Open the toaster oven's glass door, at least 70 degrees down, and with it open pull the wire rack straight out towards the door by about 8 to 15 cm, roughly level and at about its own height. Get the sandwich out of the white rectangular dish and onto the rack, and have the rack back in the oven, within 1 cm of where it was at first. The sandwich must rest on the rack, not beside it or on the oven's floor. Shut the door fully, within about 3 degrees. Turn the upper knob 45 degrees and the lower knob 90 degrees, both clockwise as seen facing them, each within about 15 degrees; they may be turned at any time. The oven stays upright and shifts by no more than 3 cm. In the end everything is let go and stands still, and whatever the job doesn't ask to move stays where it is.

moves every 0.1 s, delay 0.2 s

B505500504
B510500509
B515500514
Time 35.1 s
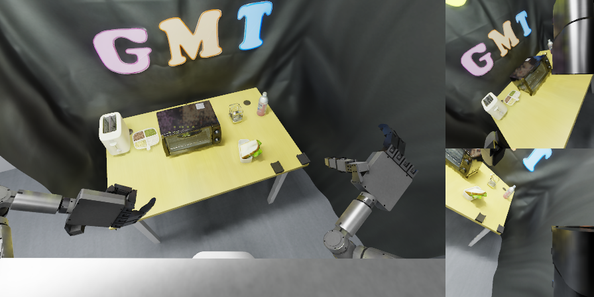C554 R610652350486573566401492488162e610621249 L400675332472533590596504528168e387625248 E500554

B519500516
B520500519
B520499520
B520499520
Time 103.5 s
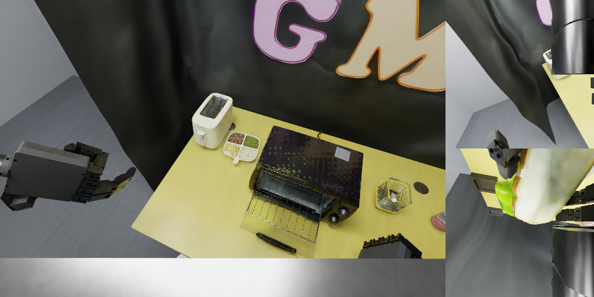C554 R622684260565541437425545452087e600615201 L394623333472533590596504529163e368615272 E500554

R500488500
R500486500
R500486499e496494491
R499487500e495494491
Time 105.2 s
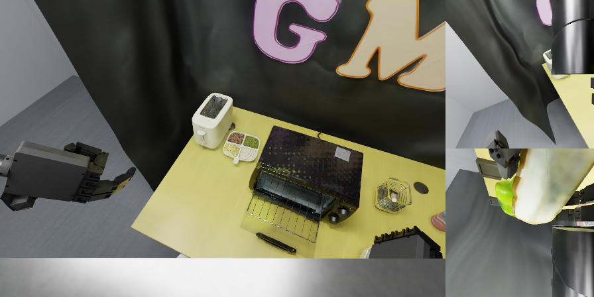C554 R620668261568542440427544448087e601608193 L394623333472533590596504529163e368615272 E500554

R490500507500490503500
R489500508500489503500
R493500505499493502500
R493500505499493502500
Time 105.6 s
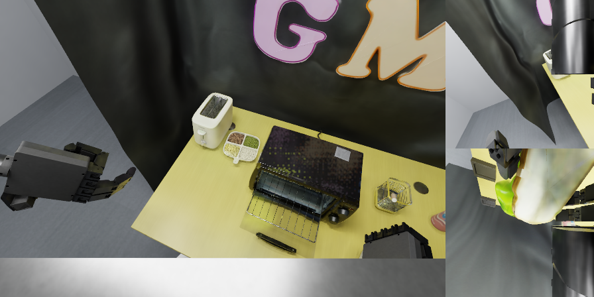C554 R616668264574545449432542439087e606606191 L394623333472533590596504529163e368615272 E500554

R490500507500490503500
R489499508500489504500
R493499505500493502500e507494495
R492500505500493502500e505495496
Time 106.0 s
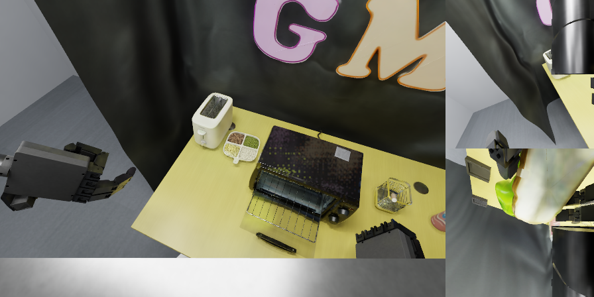C554 R613668267578548459439539430087e610604190 L394623333472533590596504529163e368615272 E500554

R489501507500491503500
R489500508500490503500
R493500505500492502500
R493499505500492503500
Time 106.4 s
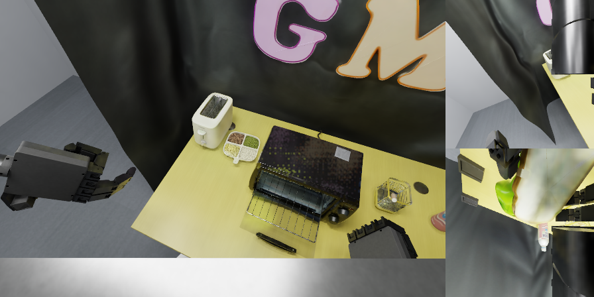C554 R608668270580551469447536423087e614602189 L394623333472533590596504528163e368615272 E500554

R490499507500491503500
R490500508500490503500
R493500506500492502500
R493500506500492502500
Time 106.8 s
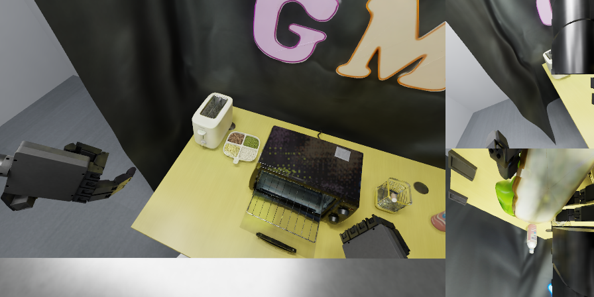C554 R605667272581555480456534417087e620599189 L394623333472533590596504528163e368615272 E500554

R490500507500491503500e510494500
R489499508500490503500e511493500
R493500505500493502500
R493500506500493502500
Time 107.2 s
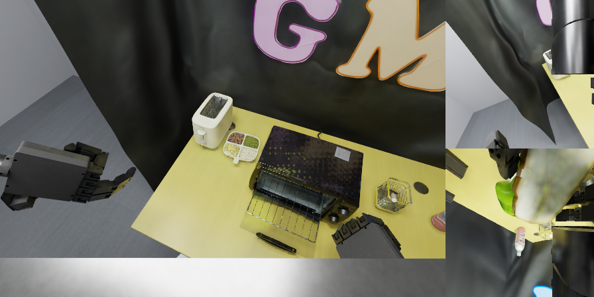C554 R600667275581558491466533412087e625597190 L394623333472533590596504528163e368615272 E500554

R490500507500490503500
R490499508500489503500
R493499506500493502500
R493499506500493502500e507496502
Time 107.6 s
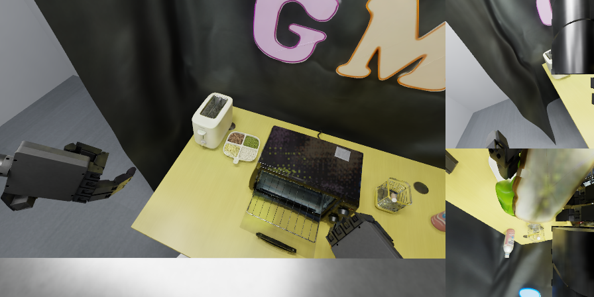C554 R596667278579562501477531408087e630595192 L394623333472533590596504528163e368615272 E500554

R490500508500490503500e510495503
R490500508500490503500
R493500506500493502500
R493500506501493502500
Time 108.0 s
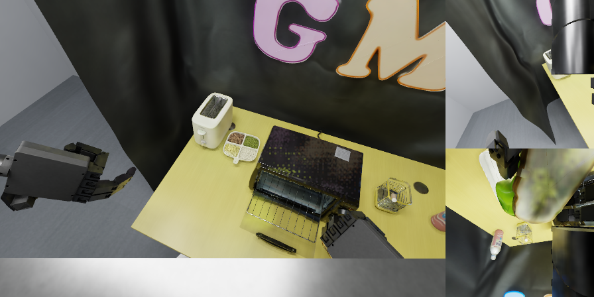C554 R592667281575565511488530406087e635594194 L394623333472533590596504528163e368615272 E500554

R491500508501490503500
R490499509500489503500
R494499506500493502500
R493499506500493502500e505498504
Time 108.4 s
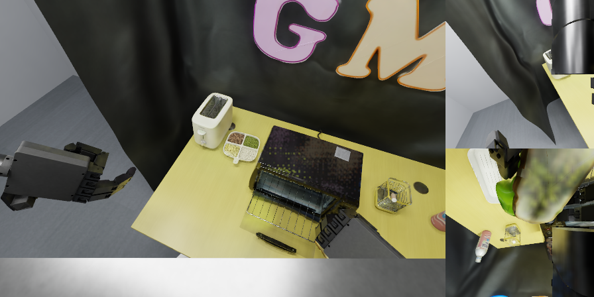C554 R588667284570568521499530405087e640593198 L394623333472533590596504528163e368615272 E500554

R490500508500490503500e506498506
R490500509500490503500
R494500506501493501500
R493499507501493502500
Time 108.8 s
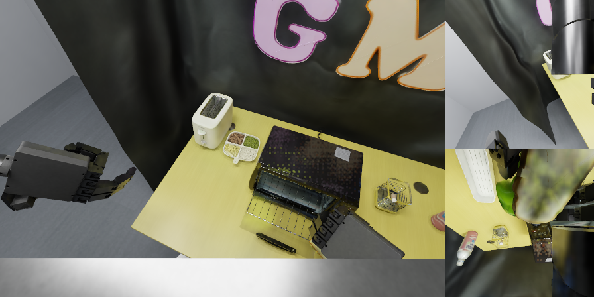C554 R584666287564571529509530405087e644592201 L394623333472533590596504528163e368615272 E500554

R490500508500490503500
R490499509500489503500
R493500506500492501500
R493500507501493501500
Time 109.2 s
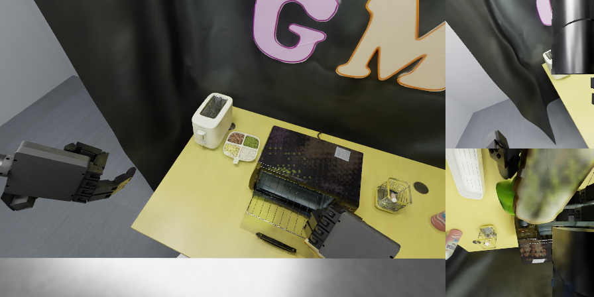C554 R580666290556574537520531407087e647591206 L394623333472533590596504528163e368615272 E500554

R490500508501491503500
R490499509501489503500
R494499507501492501500
R494500508501492501500
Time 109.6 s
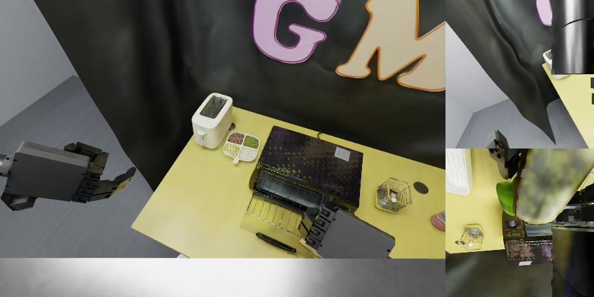C554 R576666292548576544530533410087e651591214 L394623333472533590596504528163e368615272 E500554

R490500508500490503500
R491499510501489502500
R494500507501492501500
R495502509501495501500
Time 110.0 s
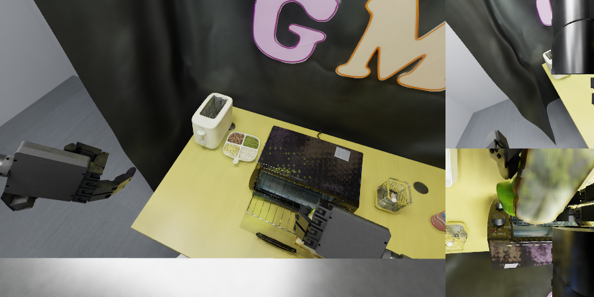C554 R572665295538578549541534415087e655590225 L394623333472533590596504528163e368615272 E500554

R492503510500495501500
R491503511501495501500
R491503512501495501500
R492504512501494501500
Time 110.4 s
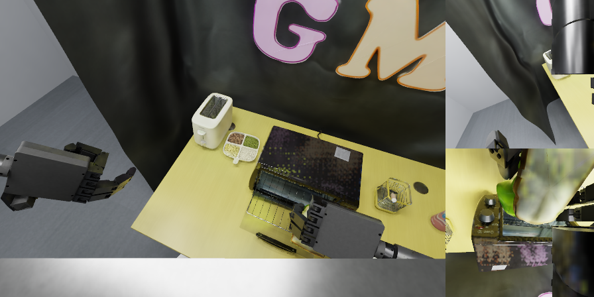C554 R569666299532579553547535419087e656590232 L394623333472533590596504528163e368615272 E500554

R494502509501496501500
R495504509
R494506510
R493506511
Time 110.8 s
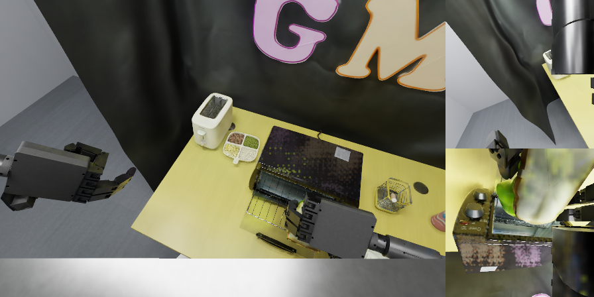C554 R566667303528579555551536422087e655592239 L394623333472533590596504528163e368615272 E500554

R493506511500499501500
R493506511
R494505510
R494506510
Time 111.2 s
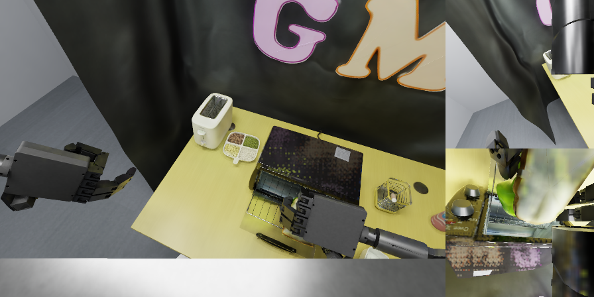C554 R564670307527579555552537423087e652595242 L394623333472533590596504529163e368615272 E500554

R495507511
R495508511
R494507511
R494507511
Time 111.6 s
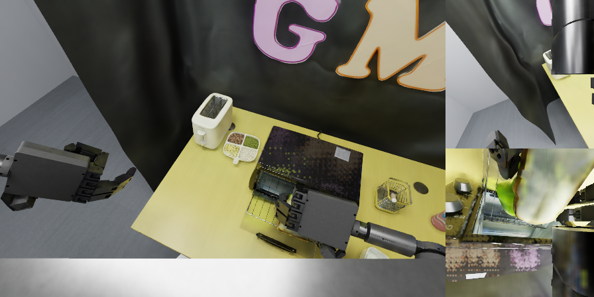C554 R561673312527579556552537423087e650598246 L394623333472533590596504529163e368615272 E500554

R496505508
R499505506
R501507507
R501508507
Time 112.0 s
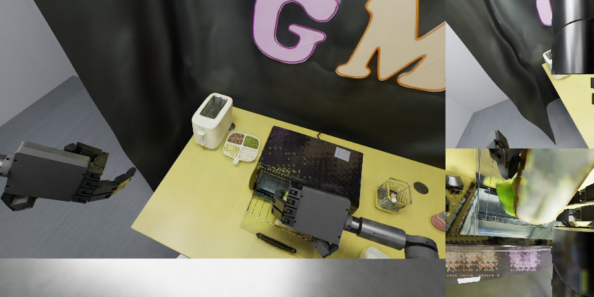C554 R560675315527579556552537423087e647600249 L394623333472533590596504529163e368615272 E500554

R501507506
R500506506
R500506506
R501505504
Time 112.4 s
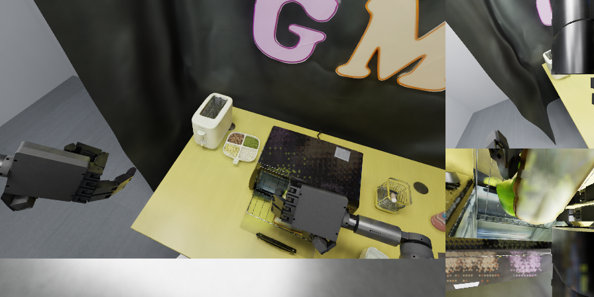C554 R560678318527579555552537423087e646601252 L394623333472533590596504528163e368615272 E500554

R501505503
R501505503
R501505503
R501504502
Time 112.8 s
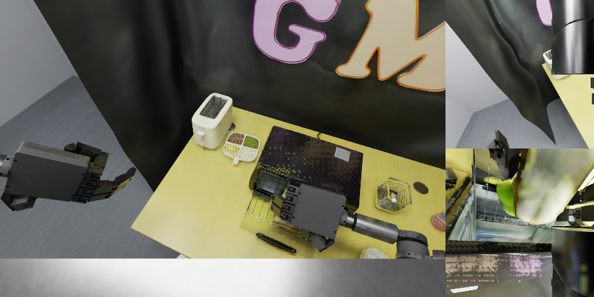C554 R561680320527579555552537423087e644602253 L394623333472533590596504528163e368615272 E500554

R501504502
R500503502
R500503502
R500503501
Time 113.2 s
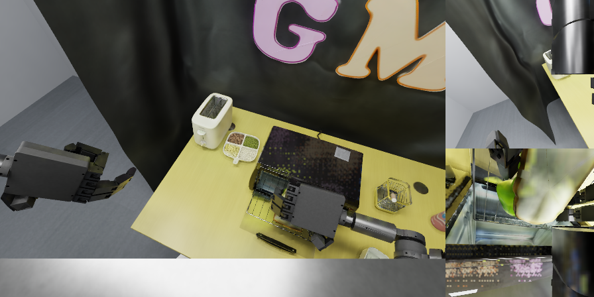C554 R561682321527579555552537423087e644602254 L394623333472533590596504529163e368615272 E500554

R500503501
R500502501
R500502501
R500502500
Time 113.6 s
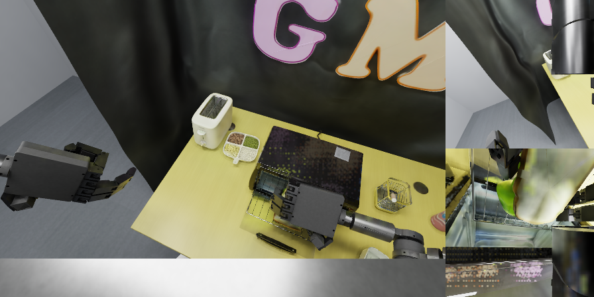C554 R561683321527579556552537423087e643603255 L394623333472533590596504528163e368615272 E500554

R500503500
R500503500
R500503500
R500502500
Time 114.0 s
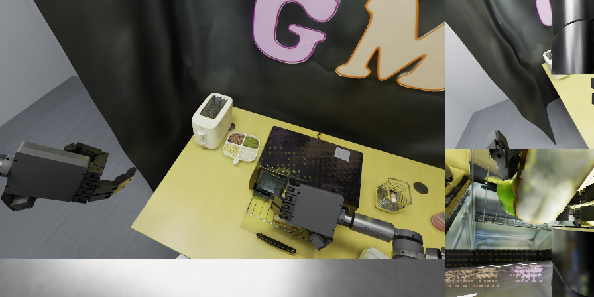C554 R562684322527579556552537423087e642603255 L394623333472533590596504528163e368615272 E500554

R499503500
R499503500
R500503500
hold
